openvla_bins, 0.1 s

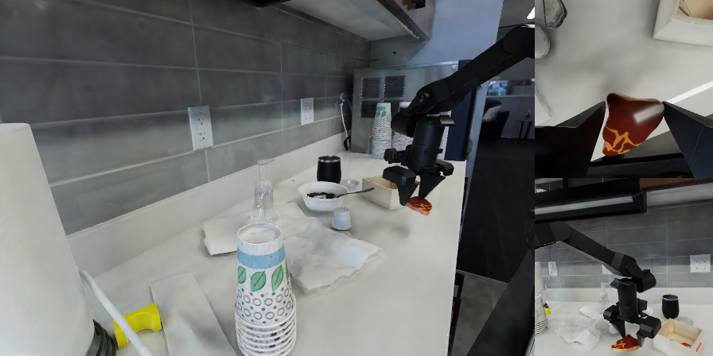R 364 52 680, -3 93 37, 89 -15 43, 60. Camera 342, -5 -95 -29

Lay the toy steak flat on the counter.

128 131 129 128 128 128 159
